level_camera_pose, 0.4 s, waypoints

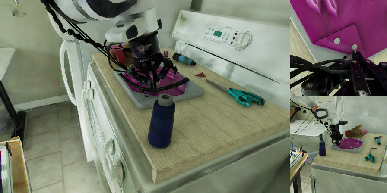R 40 246 444, 26 96 3, 96 -26 2, 6. Camera 348, 2 53 85, 100 -5 0
R510562361526596503596474502006

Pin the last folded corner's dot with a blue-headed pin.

R510562361526597502597474502019
